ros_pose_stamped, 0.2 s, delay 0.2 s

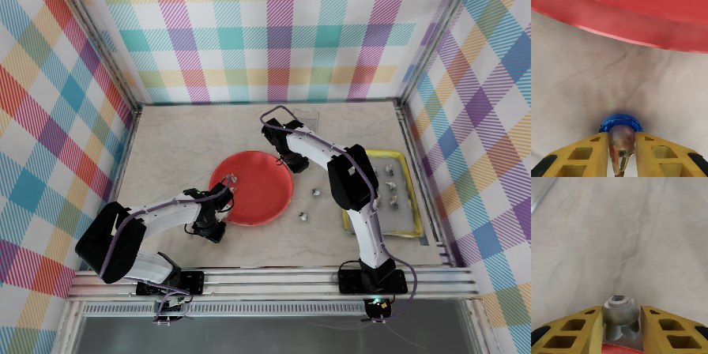R 401 -107 67, 27 -31 -91, -85 -52 -8, 23. L 151 189 18, -1 1 -100, -42 -91 0, 17. Camera -168 -3 946, 50 2 -86, -1 -100 -2
right_pose: {position: {x: 0.4010, y: -0.1069, z: 0.0672}, orientation: {x: 0.848, y: -0.486, z: 0.199, w: 0.070}}
right_gripper: {position: 0.0230}
left_pose: {position: {x: 0.1514, y: 0.1886, z: 0.0184}, orientation: {x: -0.976, y: 0.216, z: 0.008, w: 0.003}}
left_gripper: {position: 0.0169}

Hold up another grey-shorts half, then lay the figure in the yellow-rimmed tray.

right_pose: {position: {x: 0.3779, y: -0.0652, z: 0.0977}, orientation: {x: 0.937, y: -0.241, z: 0.231, w: -0.105}}
right_gripper: {position: 0.0000}
left_pose: {position: {x: 0.1576, y: 0.1849, z: 0.0368}, orientation: {x: -0.976, y: 0.216, z: -0.020, w: -0.011}}
left_gripper: {position: 0.0000}
